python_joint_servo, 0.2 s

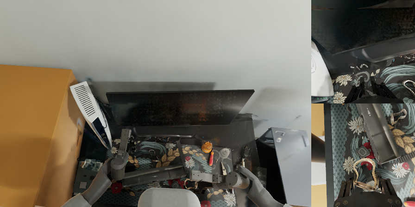R joints 12 74 -47 -125 21 26 41, 236 -135 133, 3 57 -82, 100 -4 0, 45. L joints 2 41 30 -116 -62 34 43, 434 202 103, 73 -6 -68, -8 -100 0, 14. Camera 48 51 1325, 45 2 -89, 8 -100 2
right.servo_j([0.204, 1.300, -0.827, -2.177, 0.366, 0.446, 0.716])
right.gripper.move(0.045)
left.servo_j([0.043, 0.720, 0.523, -2.022, -1.076, 0.592, 0.746])
left.gripper.move(0.014)

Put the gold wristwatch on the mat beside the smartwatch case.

right.servo_j([0.238, 1.181, -0.922, -2.056, 0.166, 0.342, 0.833])
right.gripper.move(0.029)
left.gripper.move(0.013)
